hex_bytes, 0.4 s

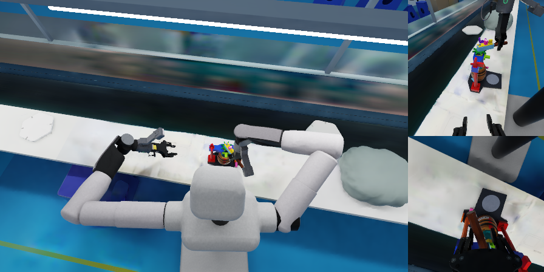R 146 1082 434, -1 100 -1, -98 -1 -21, 34. L -186 1054 482, 75 64 16, 21 0 -98, 40. Camera 1297, -2 88 47, 100 2 0

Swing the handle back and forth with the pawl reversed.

70CC4B8027FC7FCE0B8868008008008008008006DD
